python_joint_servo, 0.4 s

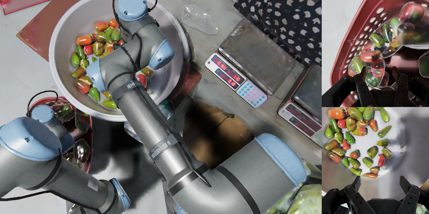R joints -66 -104 -90 -76 90 19, 584 -84 470, -1 0 -100, 8 -100 0, 88. L joints -60 -124 -137 -7 110 6, 375 376 143, -14 31 -94, 38 -86 -34, 63. Camera 240 -53 1290, 16 -12 -98, -16 -98 9
right.servo_j([-1.148, -1.822, -1.574, -1.320, 1.576, 0.337])
right.gripper.move(0.088)
left.servo_j([-1.046, -2.163, -2.383, -0.127, 1.924, 0.108])
left.gripper.move(0.063)

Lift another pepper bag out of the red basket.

right.gripper.move(0.087)
left.servo_j([-1.023, -2.247, -2.377, -0.042, 1.921, 0.132])
left.gripper.move(0.062)
